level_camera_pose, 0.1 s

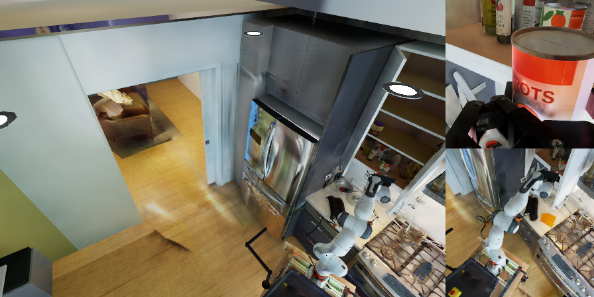R 1378 1429 1283, 45 20 87, 89 -3 -46, 75. Camera 2027, 0 65 76, 100 0 0
R845857571545520587589497454075

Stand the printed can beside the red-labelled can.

R849850573549517586587500450035
